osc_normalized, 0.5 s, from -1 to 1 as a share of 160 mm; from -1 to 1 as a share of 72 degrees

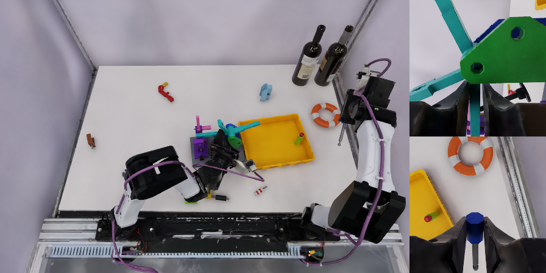R 327 -432 220, 67 -24 -70, -30 -95 4, 20. L 306 -24 138, 92 -39 -1, 0 2 -100, 12. Camera -170 12 970, 49 3 -87, 1 -100 -3

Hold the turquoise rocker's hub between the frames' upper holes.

[0.216, 0.184, -0.011, 0.089, -0.013, 0.063, 1.00, 0.001, 0.000, 0.009, -0.005, -0.001, -0.002, 1.00]
